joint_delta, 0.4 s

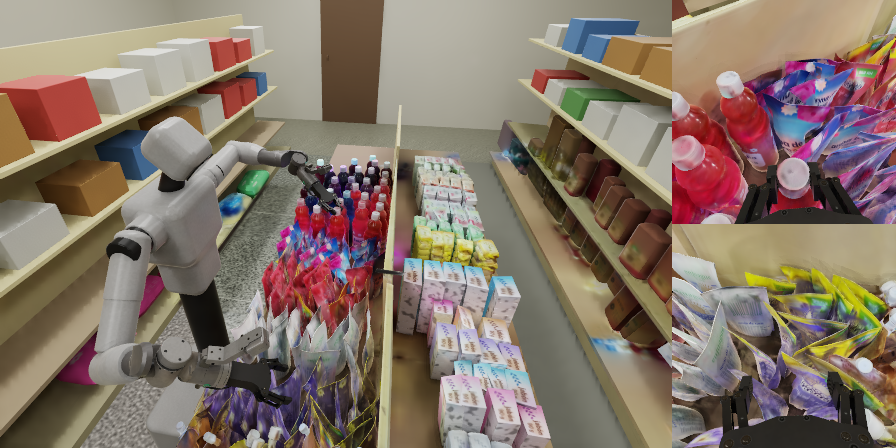R joints 5 44 34 -102 -2 58 72, 469 -437 238, 76 31 -57, 37 -93 -1, 72. L joints 62 82 -63 -116 -80 31 -16, 468 296 254, 73 -48 -49, -55 -84 0, 30. Camera 657 -879 974, -13 82 -55, 99 16 0

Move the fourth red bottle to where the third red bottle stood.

L502500502500501495501525
